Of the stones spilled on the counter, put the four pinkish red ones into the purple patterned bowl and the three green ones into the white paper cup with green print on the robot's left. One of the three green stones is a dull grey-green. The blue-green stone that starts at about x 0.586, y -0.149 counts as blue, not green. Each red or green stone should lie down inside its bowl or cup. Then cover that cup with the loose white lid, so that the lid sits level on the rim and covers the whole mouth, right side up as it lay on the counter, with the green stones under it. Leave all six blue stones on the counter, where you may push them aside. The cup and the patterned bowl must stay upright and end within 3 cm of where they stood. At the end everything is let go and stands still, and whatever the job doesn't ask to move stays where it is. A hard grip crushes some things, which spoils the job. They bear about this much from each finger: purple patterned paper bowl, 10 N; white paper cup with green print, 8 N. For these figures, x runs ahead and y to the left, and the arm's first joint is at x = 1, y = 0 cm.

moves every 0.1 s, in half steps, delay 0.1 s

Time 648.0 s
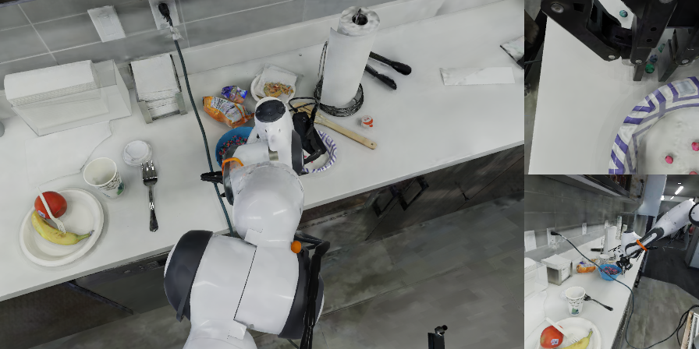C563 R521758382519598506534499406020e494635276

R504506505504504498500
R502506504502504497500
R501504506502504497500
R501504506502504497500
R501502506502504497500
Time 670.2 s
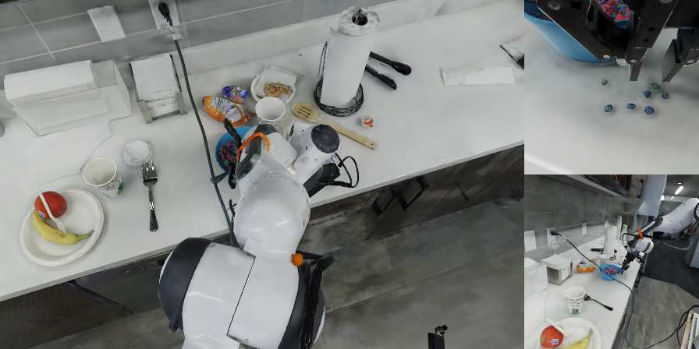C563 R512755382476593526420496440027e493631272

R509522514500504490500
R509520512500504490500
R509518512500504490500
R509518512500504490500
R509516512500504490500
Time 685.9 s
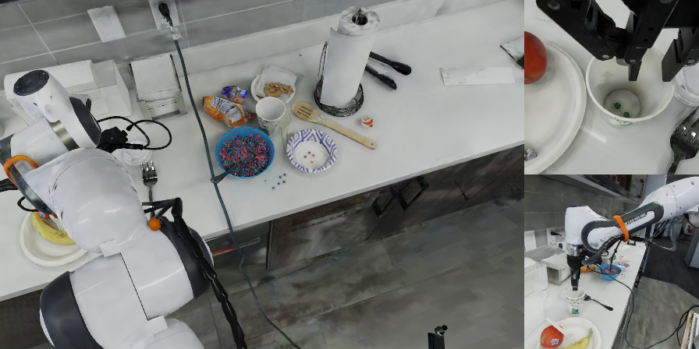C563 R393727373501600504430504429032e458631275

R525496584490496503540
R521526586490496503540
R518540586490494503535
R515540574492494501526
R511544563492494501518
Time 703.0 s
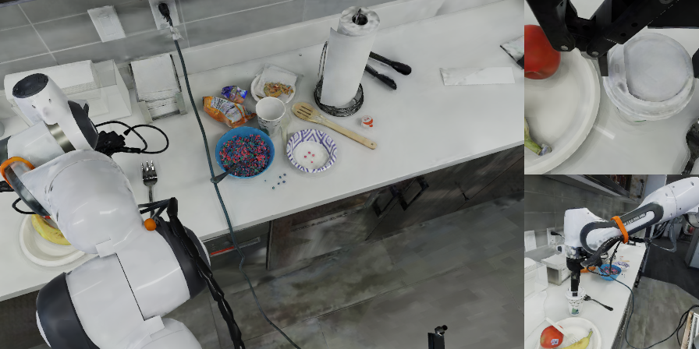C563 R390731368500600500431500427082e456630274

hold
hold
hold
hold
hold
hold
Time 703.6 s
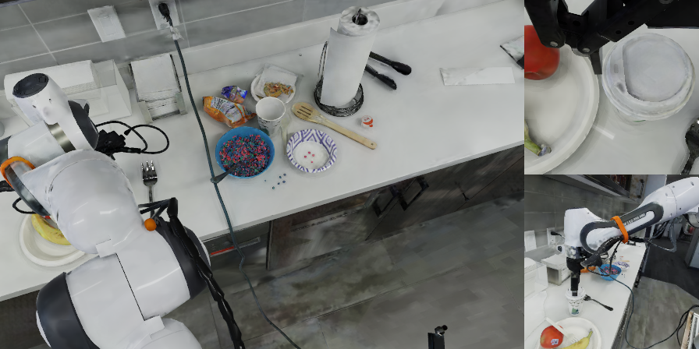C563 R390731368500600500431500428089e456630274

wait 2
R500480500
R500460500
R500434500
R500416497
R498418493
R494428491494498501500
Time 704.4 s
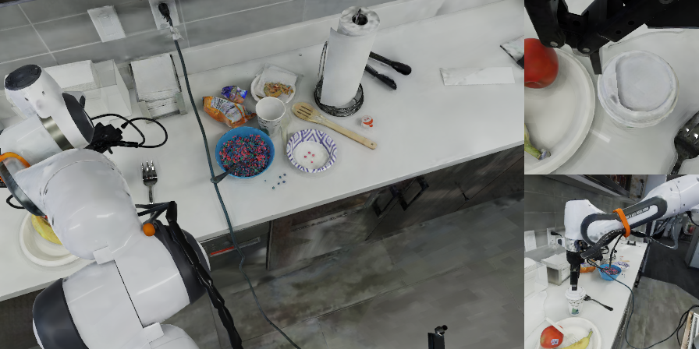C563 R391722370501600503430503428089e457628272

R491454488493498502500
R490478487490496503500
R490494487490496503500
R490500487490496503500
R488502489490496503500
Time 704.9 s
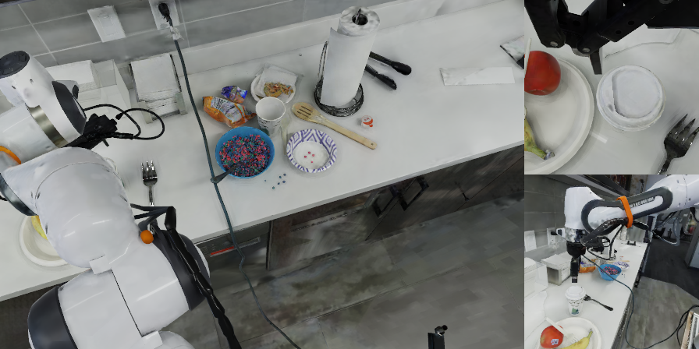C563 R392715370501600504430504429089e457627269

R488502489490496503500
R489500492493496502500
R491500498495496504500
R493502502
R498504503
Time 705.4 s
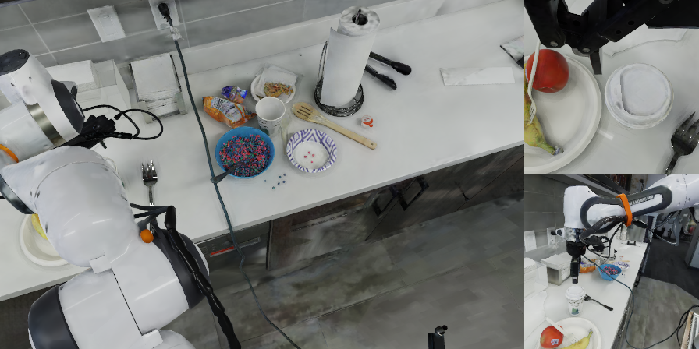C563 R390714368500600500431500428089e457627270

R500504503
hold
hold
hold
hold
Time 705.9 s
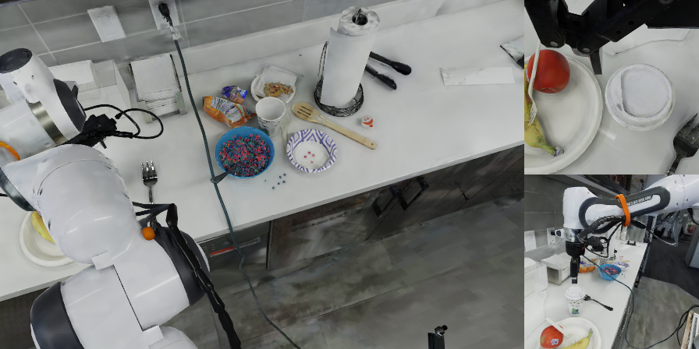C563 R390715369499600499431499427089e457628271

hold
hold
hold
hold
hold
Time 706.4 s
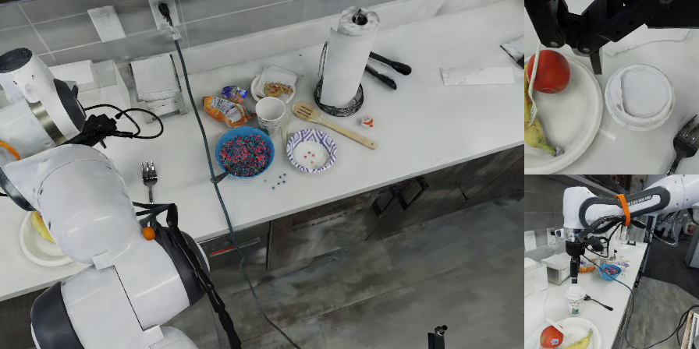C563 R390715369499600499431499427089e457628271

hold
hold
hold
hold
hold
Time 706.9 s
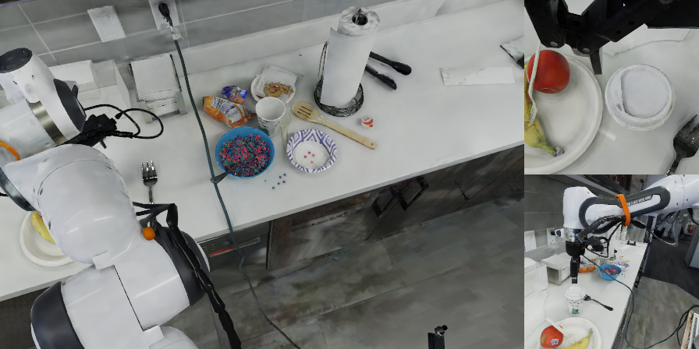C563 R390715369499600499431499427089e457628271

hold
hold
hold
hold
hold
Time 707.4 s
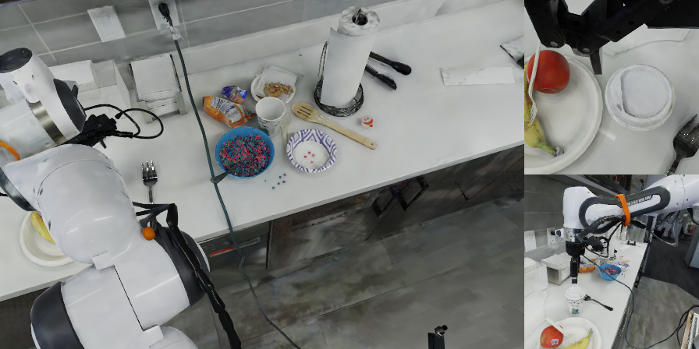C563 R390715369499600500431499427089e457628271

done
